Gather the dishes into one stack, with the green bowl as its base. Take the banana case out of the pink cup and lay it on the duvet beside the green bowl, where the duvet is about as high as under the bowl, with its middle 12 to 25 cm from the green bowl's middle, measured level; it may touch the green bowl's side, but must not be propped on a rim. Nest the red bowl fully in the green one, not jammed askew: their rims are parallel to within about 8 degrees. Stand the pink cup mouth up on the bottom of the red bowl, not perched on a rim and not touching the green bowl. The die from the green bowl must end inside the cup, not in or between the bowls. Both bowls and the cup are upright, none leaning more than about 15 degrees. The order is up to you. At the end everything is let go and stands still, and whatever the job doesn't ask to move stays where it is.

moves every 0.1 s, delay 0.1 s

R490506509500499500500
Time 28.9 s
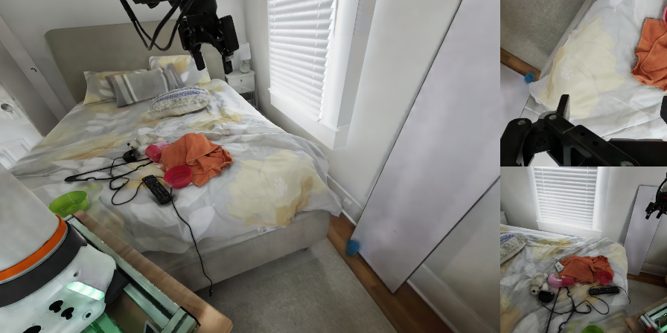C535 R478526381505599515420496559089e398440282

R479513518500497500500
R470519526501496499500
R474516524
R473517525502498500500
R473517526502498500500
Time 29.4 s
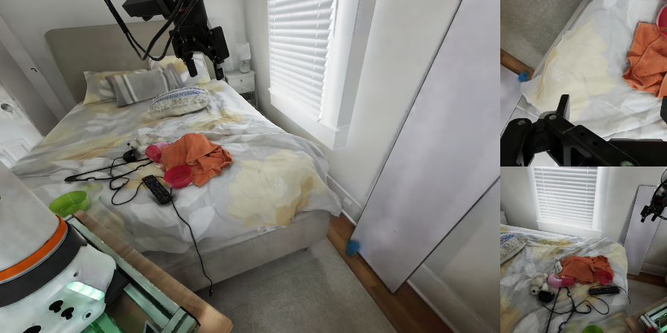C535 R471531387506599514417497555089e398439283

R470519529502498500500
R476515524
R474516525502498500500
R473517527
R469519530502498500500
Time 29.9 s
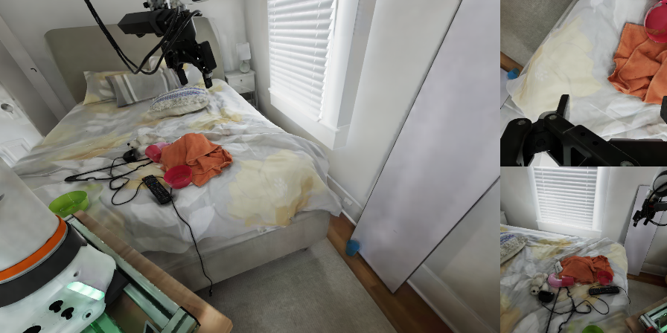C535 R461537395505599515415497552089e399439286

R475516524
R474517525502498500495
R473517527502498500495
R469519530502497500495
R475515525
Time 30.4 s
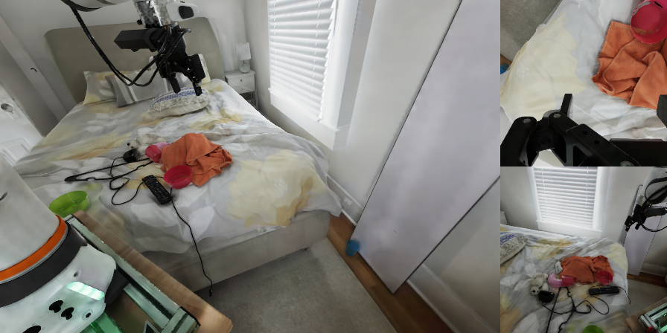C535 R451543404506599516412497548084e401438291

R474517526502498501500
R473517527502498501500
R470519531502498501500
R475515526
R474515528501499500500
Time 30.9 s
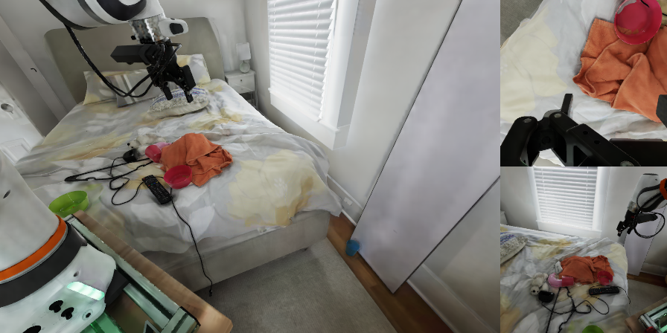C535 R440550412505598517410497544083e403438298

R474515531501498500500
R470516535502497500500
R477513529
R477515530501498499500
R477516531501498499500
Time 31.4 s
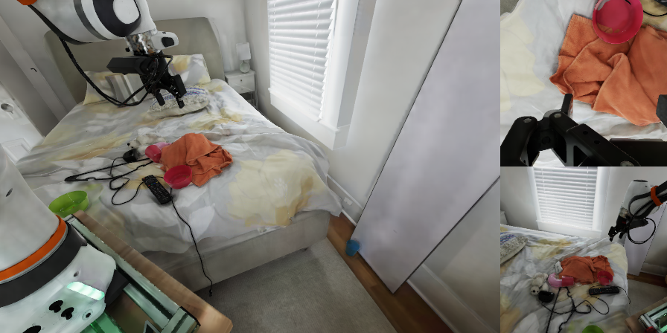C535 R429556420504598518408496540083e405438306

R473518534501497499500
R478514529
R477516530501497499495
R476516532501497498495
R472518535501497498500
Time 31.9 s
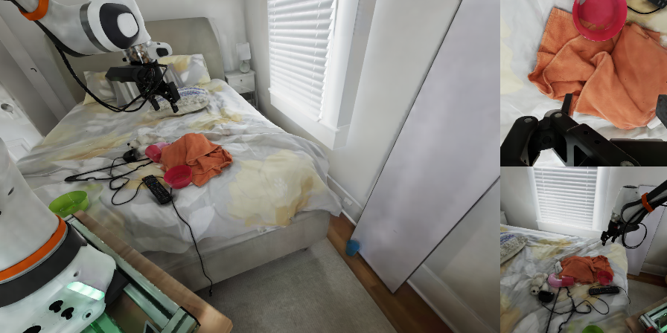C535 R420563428503598518407496536080e407440315

R477515530
R476516531501498499500
R476517533501497499500
R472518536501497499500
R477515531
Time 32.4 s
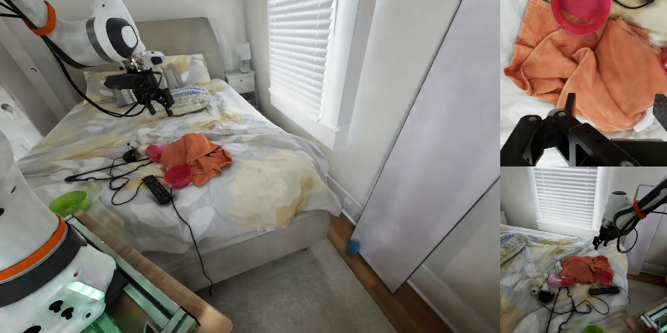C535 R410569436504598518405498532078e408443325

R475516532501497500500
R474517533502497499500
R470519536502497499500
R476516531502498499500
R475517532501497499500
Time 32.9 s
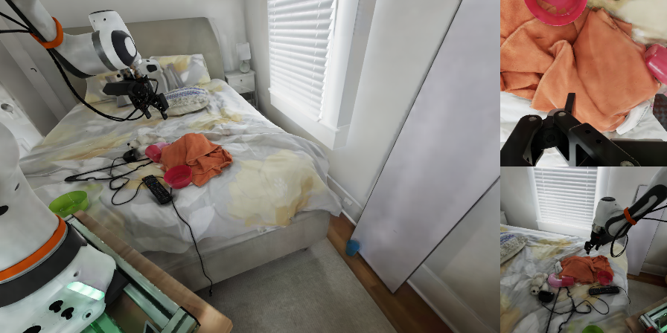C535 R399575445503598519404498527078e409448335

R475517534502497499500
R473519537502497499500
R479516531
R478517532501498499495
R477518534502497498495
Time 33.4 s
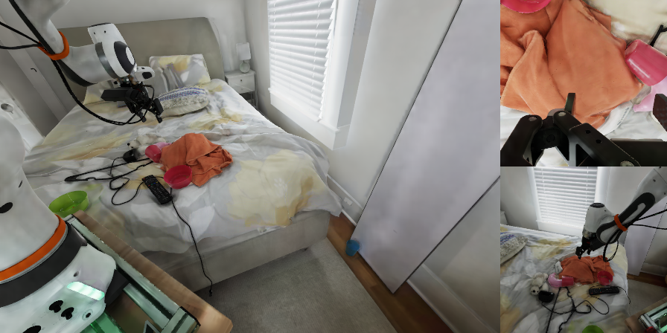C535 R389581453502598519403497523078e408454345

R474520537502497498500
R479516531501498498500
R478518532501498498500
R478518533501497498500
R475520536501497497500
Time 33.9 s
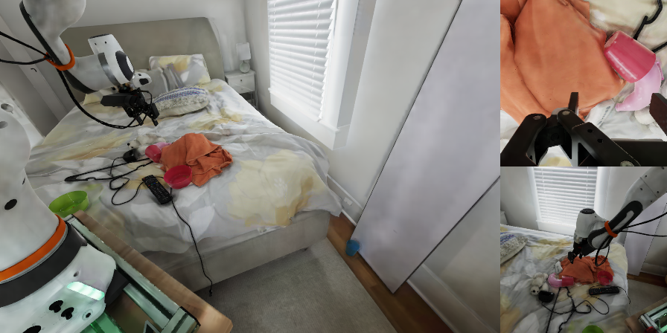C535 R378588462500598520402496518073e405461354

R481516530500498497500
R480519530500498497500
R479520531500498497500
R476523534500497496500
R482519528500498496500
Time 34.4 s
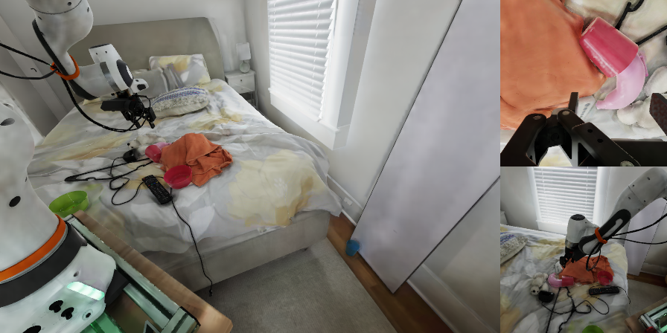C535 R368594471499598521401496514073e401470362

R481522529500498496500
R481524530500498496500
R480526532500497496500
R484522528501498496500
R487522526501498496495
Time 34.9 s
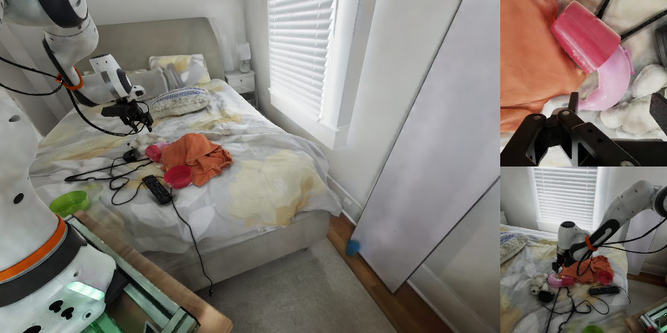C535 R359602478499598521401497510073e397481368

R490520523501498496495
R492517521500498496500
R494515518500498496500
R496512516500498496500
R498510514500498496500
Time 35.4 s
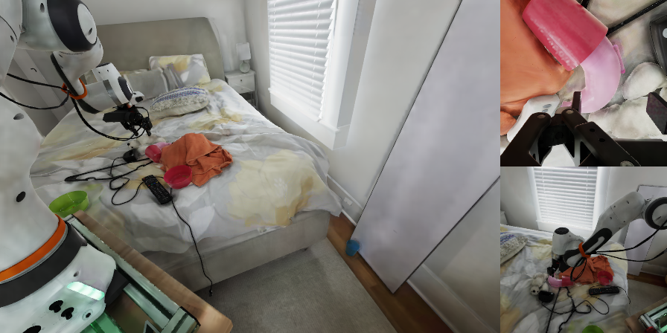C535 R354609483499598522400497508068e393491372

R499508513500497496500
R499507512500497496500
R499506512500497496500
R499506511500497496500
R501505509500497497500
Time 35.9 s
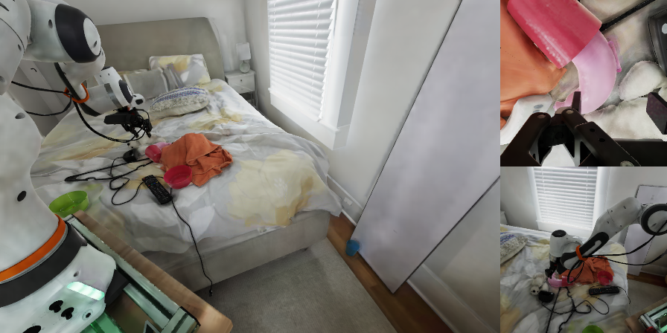C535 R351613486499598522400497507068e392496374

R502503508500498497500
R504501506500498497500
R504500505500498496500
R504499504500498496500
R504499504500498496500
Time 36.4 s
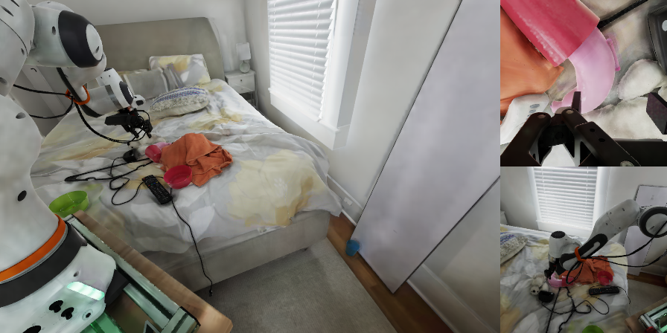C535 R351614487499597522400497507068e391498374

R503499504500498497500
R502500503
R502501502
hold
hold
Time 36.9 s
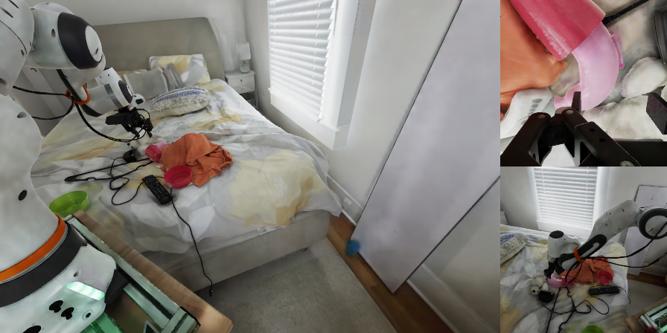C535 R351614488501597522400500505068e390499374

hold
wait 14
R501514500500499500500
R502529501500498500500
R502531502
R502539506501497501500
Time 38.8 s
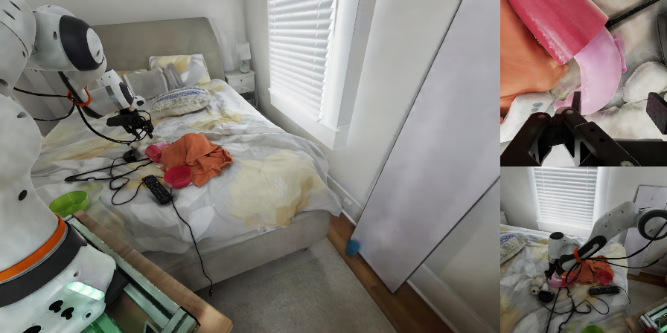C535 R352617487502598521400501504068e390501375

R502542511502497501500
R501543514503497501500
R501543516503498501500
R499539517504498501500
R498535518504499501500
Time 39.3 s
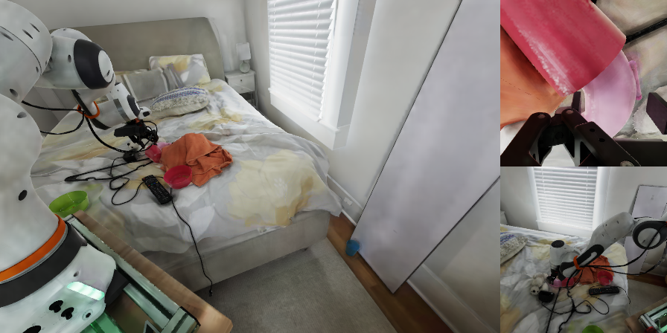C535 R353631487501598519400501502068e390512376

R497524517504499501500
R497515514504499501500
R497507512503499501500
R498503510
R498502508502500501460
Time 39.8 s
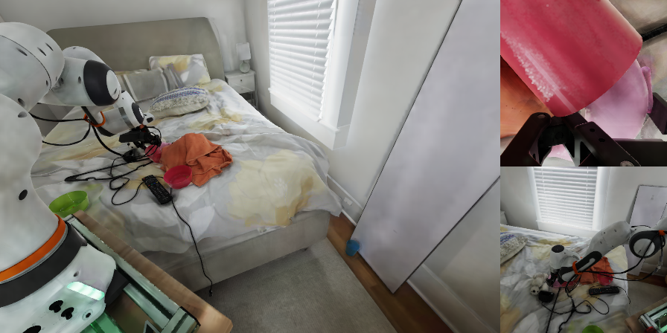C535 R353638489501598520400501501068e389521377

R498503506502500501460
R498504504501500501460
R499504502501500500460
R499504501501500500460
R499504499500500500460
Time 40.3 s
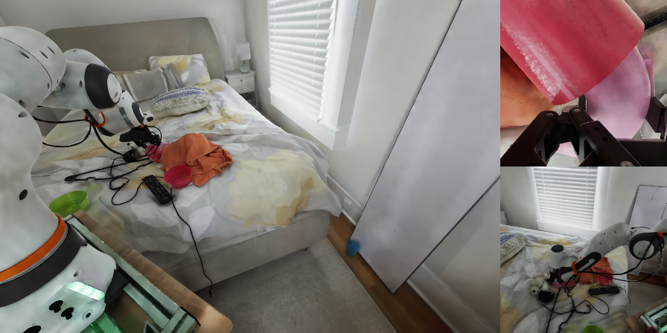C535 R353637492501597522400501500058e389523377

R500504499
R500504498
R500504498
R500504497
R500496499507501500490
R499488501515501498490
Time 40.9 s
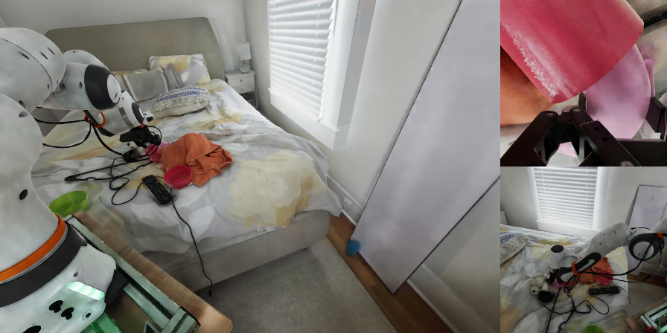C535 R353637492501597523400501500058e388523376

R499481501521504497490
R501475498522507496490
R502471497521511497490
R504468499520514498490
R505467504519518501490
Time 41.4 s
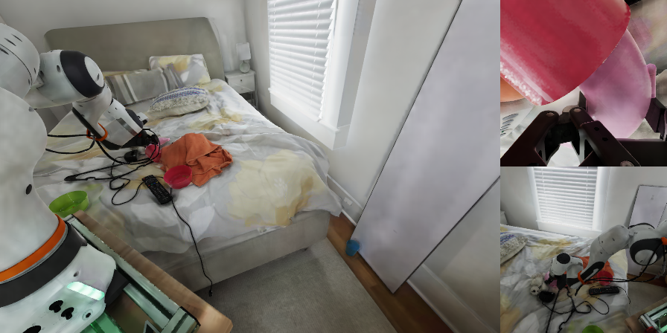C535 R350634498505587549400504504057e380519374

R505468509517521502490
R502468516514522505490
R499470522512522508490
R491472527506519509490
R485473530500516510490
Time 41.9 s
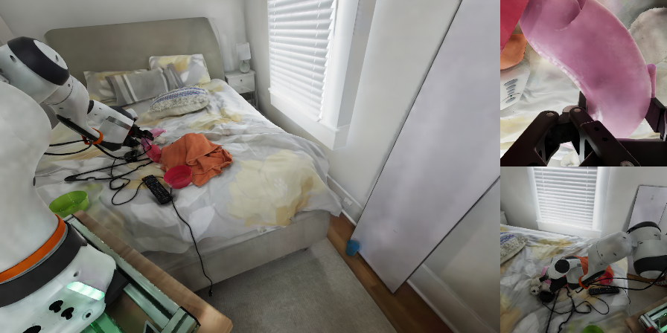C535 R346623502514576563403499523057e367517369

R477477518496511509490
R471481504493507509490
R473486494492504507490
R477491481491504506490
R480492471492503505490
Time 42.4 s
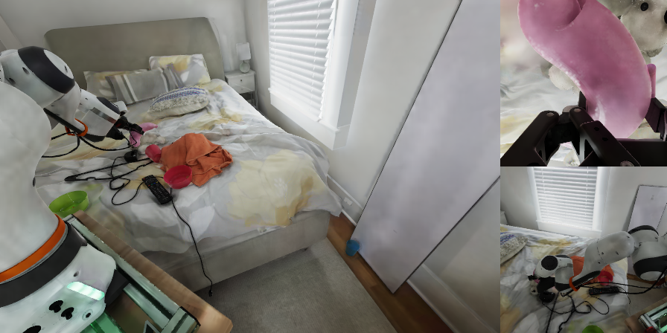C535 R334615507514578561406490533057e367520369

R482491463492503504490
R486491453492504503490
R488490445493505504490
R491490440494505505490
R500491450495505504490
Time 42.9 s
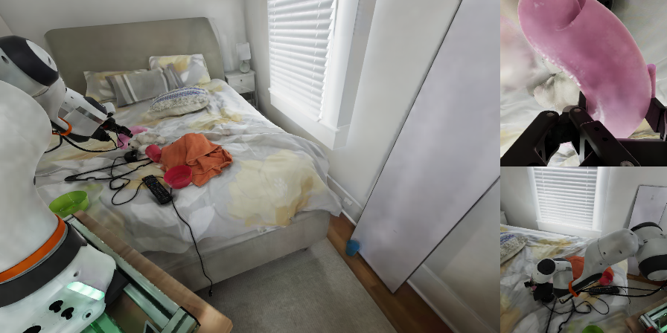C535 R321614497510581557406488533057e362513366

R504490450495505503490
R505490448496506503490
R501490444496505504490
R503490451497505503490
R502490449496505503490
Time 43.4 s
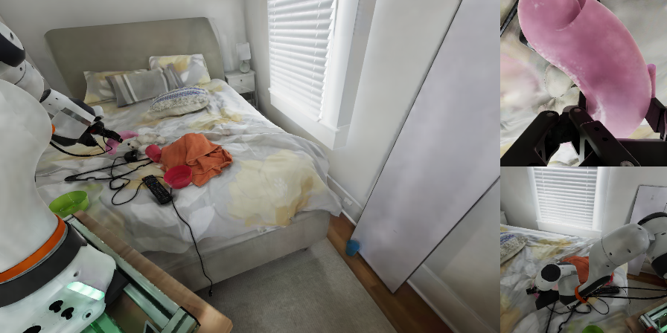C535 R316613484508583555407486534057e356503360

R501489447497505503490
R499489443497504504490
R503490452497504503490
R502490449497504503490
R501490448497504503490
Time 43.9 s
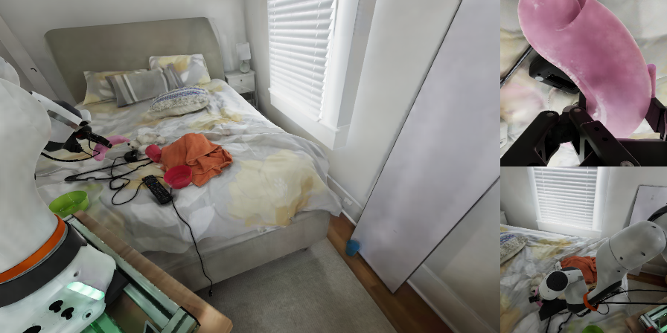C535 R310612470507584554408485535057e351494353

R499490444497504504490
R502491452497504503490
R502490449496504503490
R501490448496504504490
R499490444497504504490
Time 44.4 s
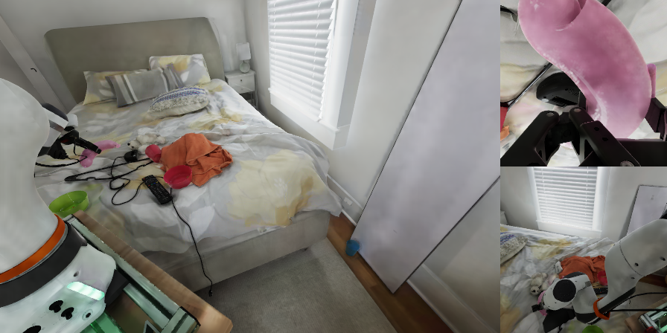C535 R304611456505585553409483537057e346488344

R502491452497503503490
R501491449497503503490
R501491448496503504490
R499491444496504504490
R503491452497504503490
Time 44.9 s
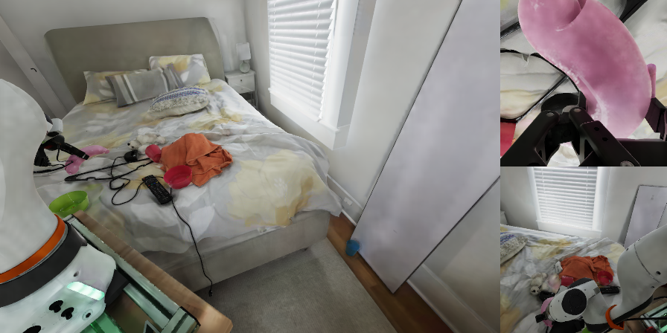C535 R298610442503585552409481537057e343483336

R502491450497504503490
R501491448497504504490
R499492444496504504490
R503493453496504504490
R502493451496504504490
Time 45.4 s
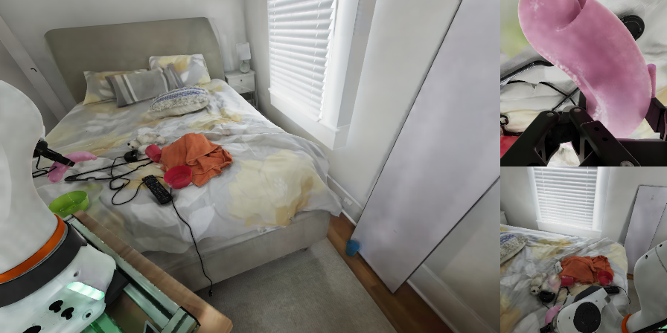C535 R292609428502586551410479538057e341479327

R502492450496504504490
R500492445496504504490
R503493453496504504490
R502493451496504504490
R502494449495504504490
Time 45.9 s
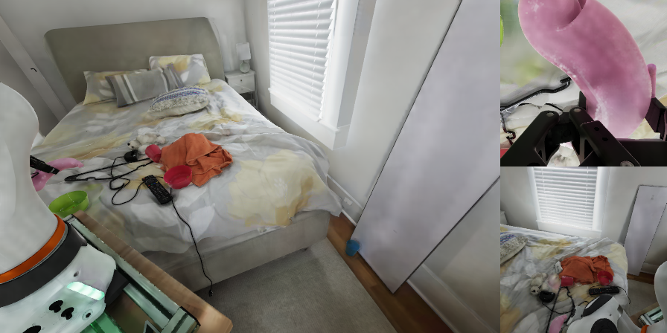C535 R286608415499586551411477539057e339476318

R500494445495504504490
R504494454495504504490
R504494452495505504490
R504494451495505504490
R501493446495505504490
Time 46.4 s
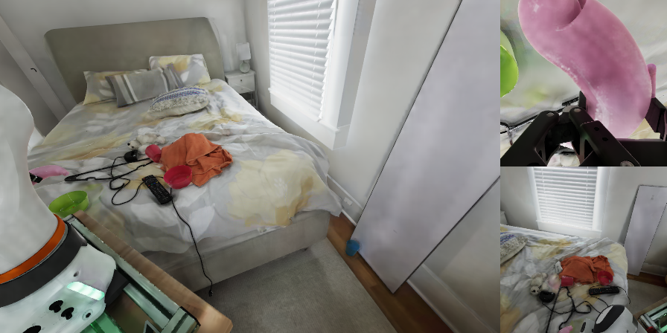C535 R281607402497587549411475539057e339473311

R505494454495505503490
R504496452495505503490
R505499452495505502490
R504500448495506502490
R508500457495506502490
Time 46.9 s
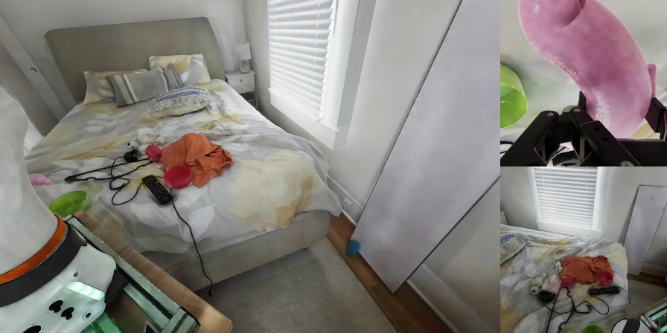C535 R275606388494587548412472539057e339471303

R509509459495506502490
R510518462495506502490
R509525462495506502490
R509524468496505502490
R508527472496504502490
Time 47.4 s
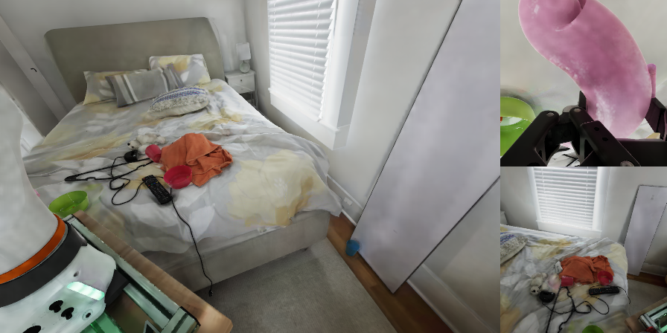C535 R271610374492588547414470542057e338472297

R508527478496504502490
R508526482496504502490
R507524485496504502490
R506520487497504502490
R505517488497504502490
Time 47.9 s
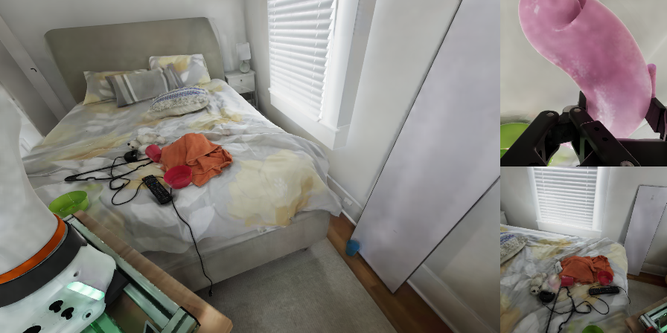C535 R271618369492589546414470542057e335477294

R505515488497504502490
R505514488497504502490
R506514488497504502490
R506514488497504502490
R507511489497504502490
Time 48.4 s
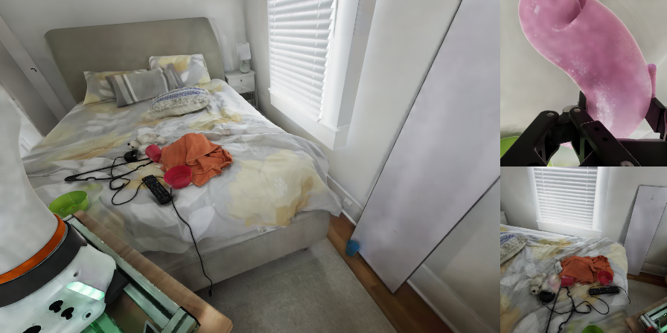C535 R270622367491589546415469542057e333480293

R508509491497504502490
R508506492497504502490
R509505492497504501490
R509504492496504501490
R509504492496504501490
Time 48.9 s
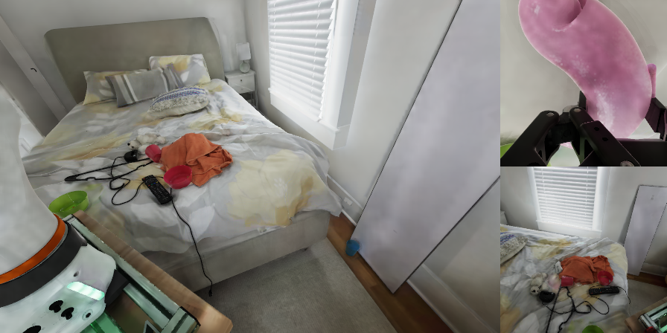C535 R269624367490588546415469543057e332482292

R509503493497503501490
R509502495497503500490
R507500497
R504498497
R502496498
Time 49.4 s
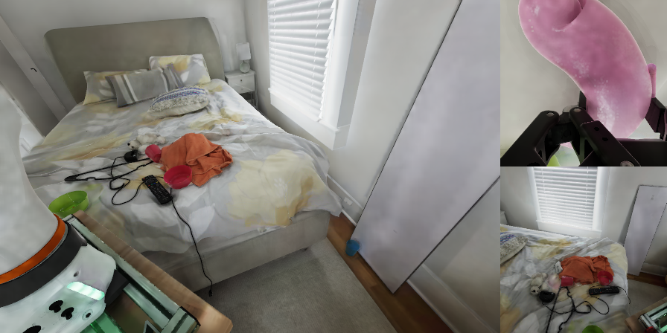C535 R271626365492589544417469546057e332482293

R501495498
R501496498
R501497498
hold
hold
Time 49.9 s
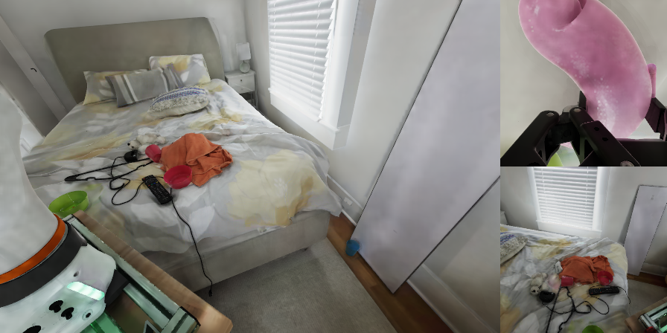C535 R271624365491590543418469548057e333480294

hold
hold
hold
hold
hold
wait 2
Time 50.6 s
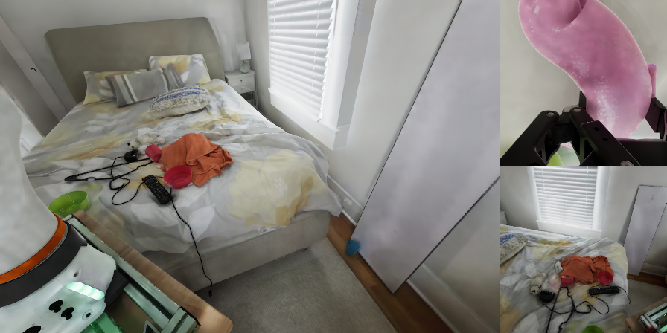C535 R271624364491590543417470547057e333480294

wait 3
R500504501
R500506501
R500509501
R500511501
R499513501
R497514502
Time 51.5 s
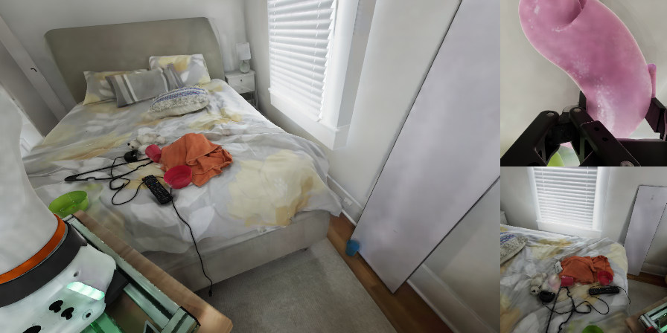C535 R272625364492590543417470547057e333481294

R496514502
R494515502
R493515503
R493515503
R492515503500501503490
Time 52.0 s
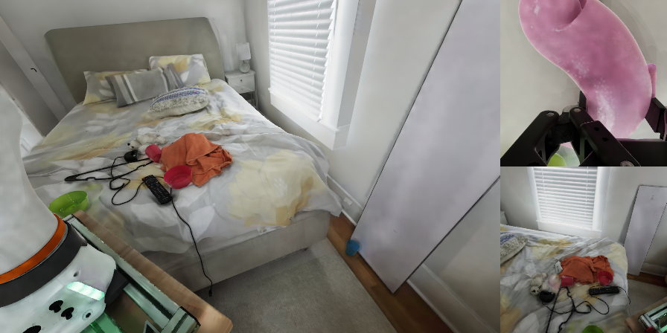C535 R273628364493590543416472546057e332483294

R493516503500501503490
R493517503500501503490
R494519503500501504490
R494520503500502504490
R500500500500500500490
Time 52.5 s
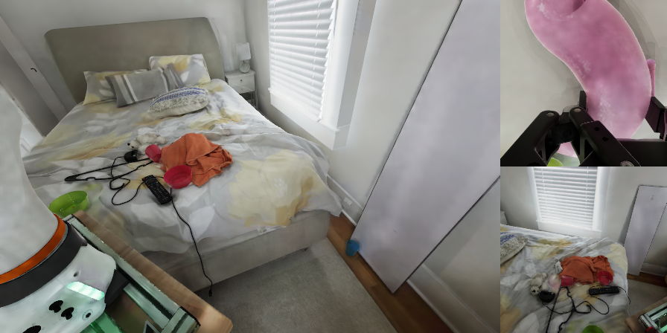C535 R273630364493590543415472545057e331485293

hold
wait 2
R500500500500500500515
R500500500500500500515
R500500500500500500515
R500500500500500500509
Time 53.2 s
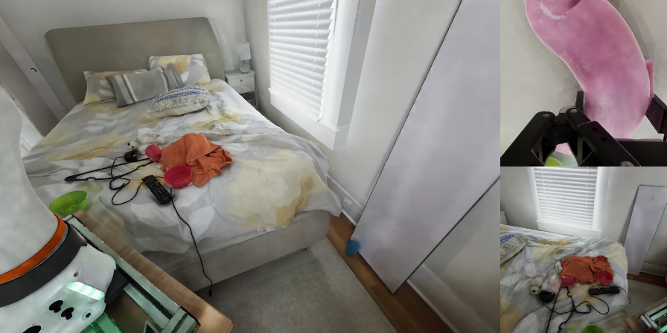C535 R273630364493590543415472545067e331485293

hold
hold
hold
hold
hold
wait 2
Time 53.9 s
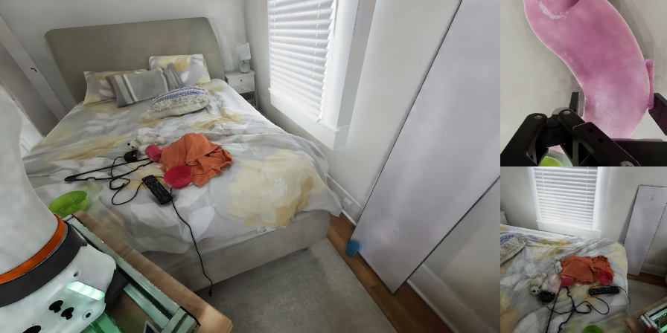C535 R273630364493590543415472545071e332484293

R501484492
R503468485
R510452494500507501500
R519441504500513501500
R528441522499520502500
R533444535499525502500
R535456539499525503500
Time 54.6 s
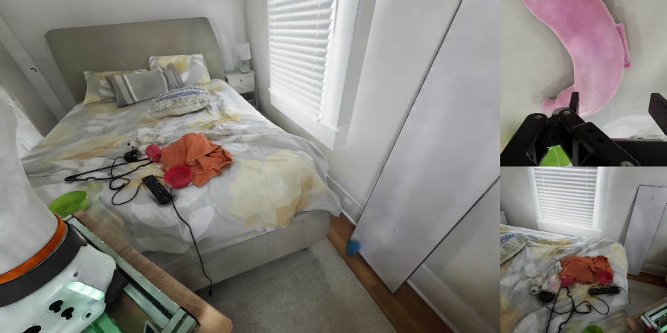C535 R276615367497589545421471553071e337474290

R532465538499524504500
R527475532500522504500
R527483532500522504505
R527488533500522504505
R525490532500520503500
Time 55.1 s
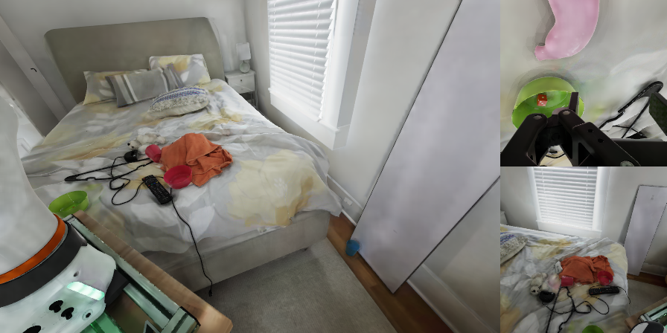C535 R287604381508589544438470572074e342467295

R526494535500520503500
R526496537501521504500
R524497538501521504500
R524498541502521504500
R524500543502521503500
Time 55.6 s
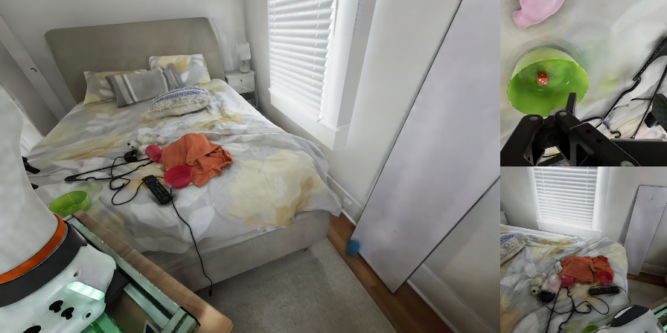C535 R299603393515590540457469585076e343467301

R523501543503520503500
R523503545503520502500
R524505546503521502500
R523506546503521502500
R523506547504521502505
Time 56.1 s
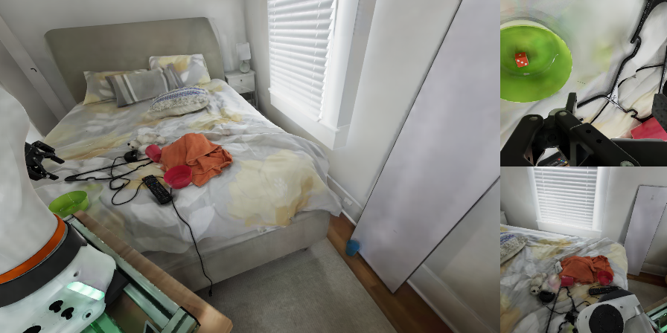C535 R309603404521591536477469592076e343468307

R523507547504521502505
R522507545503520502500
R522508546503520501500
R523508546503521501500
R522508546503521502500
